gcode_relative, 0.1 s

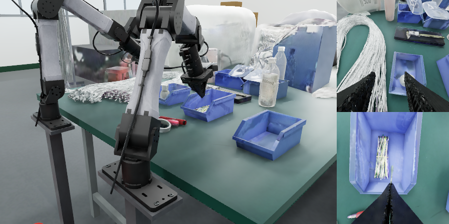R 440 -64 94, 39 -5 -92, 9 -99 9, 2. L 463 243 159, 80 6 -60, 9 -100 2, 57. Camera -289 -683 357, 63 70 -33, 74 -67 0

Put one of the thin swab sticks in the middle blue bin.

T1 G91 G1 X-0.5 Y-0.1 Z-7.1 A0.1 B0.3 C0.1 S0.0
T2 G91 G1 X0.0 Y0.0 Z0.0 A0.0 B0.0 C0.0 S57.5
